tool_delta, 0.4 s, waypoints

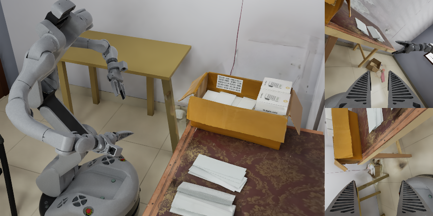R -175 1160 1375, 52 58 63, -36 82 -45, 119. L -246 1146 1804, 25 37 -89, -61 -66 -44, 49. Base. Camera 1301, 0 56 83, 100 0 0

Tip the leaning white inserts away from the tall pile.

R500500500500500500499 L500500500500500500501 B517488504
